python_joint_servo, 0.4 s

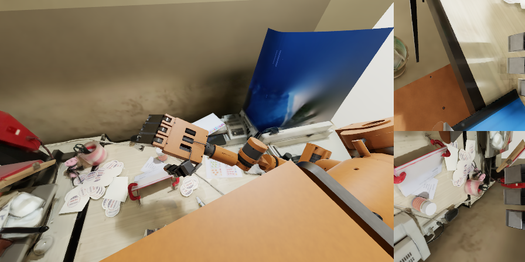R joints 119 -62 -134 -119 -21 1 50, 373 -13 328, 25 25 -94, -96 -4 -27, 88, tips -131 -41 141, -191 -138 125, -170 -170 123, -143 -195 110. L joints -54 -70 -19 87 -51 63 -97, 83 123 23, -10 31 -94, 93 38 2, 99, tips -128 43 141, -202 166 110, -165 185 118, -136 209 109. Torso joints 599. Base. Head -25 48. Camera 83 -25 783, 59 -27 -76, -42 -91 0
right.servo_j([2.072, -1.080, -2.336, -2.081, -0.361, 0.023, 0.869])
right.gripper.move(0.088)
right.move_thumb(-0.131, -0.041, 0.141)
right.move_index(-0.191, -0.138, 0.125)
right.move_middle(-0.170, -0.170, 0.123)
right.move_ring(-0.143, -0.195, 0.110)
left.servo_j([-0.944, -1.221, -0.330, 1.513, -0.883, 1.107, -1.698])
left.gripper.move(0.099)
left.move_thumb(-0.128, 0.043, 0.141)
left.move_index(-0.202, 0.166, 0.110)
left.move_middle(-0.165, 0.185, 0.118)
left.move_ring(-0.136, 0.209, 0.109)
torso.move(0.599)
base.move(0.000, 0.000, 0.000)
head.move(-0.439, 0.839)

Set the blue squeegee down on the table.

right.gripper.move(0.087)
left.servo_j([-0.944, -1.222, -0.331, 1.515, -0.883, 1.107, -1.700])
left.gripper.move(0.113)
left.move_thumb(-0.131, 0.040, 0.142)
left.move_index(-0.209, 0.172, 0.109)
left.move_middle(-0.182, 0.200, 0.110)
left.move_ring(-0.151, 0.224, 0.099)
base.move(0.000, 0.000, -0.001)
head.move(-0.440, 0.839)
